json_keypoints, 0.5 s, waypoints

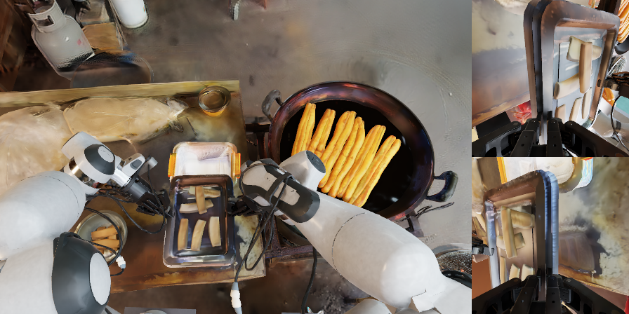R 344 22 207, -16 60 -79, -4 -80 -60, 10. L 334 210 212, -35 -65 -67, 17 -75 64, 10. Camera 69 -6 1148, 45 2 -89, 3 -100 0
{"right": {"points": [362.7, -49.5, 301.6, 344.7, 34.2, 216.2, 343.4, 10.2, 198.2]}, "left": {"points": [376.3, 287.9, 292.4, 337.0, 198.5, 221.0, 332.0, 220.7, 202.1]}}

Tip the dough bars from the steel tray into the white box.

{"right": {"points": [386.1, -49.1, 308.0, 360.1, 31.5, 222.5, 357.8, 15.4, 210.4]}, "left": {"points": [400.1, 291.0, 295.4, 353.1, 204.9, 225.6, 349.0, 220.0, 212.7]}}
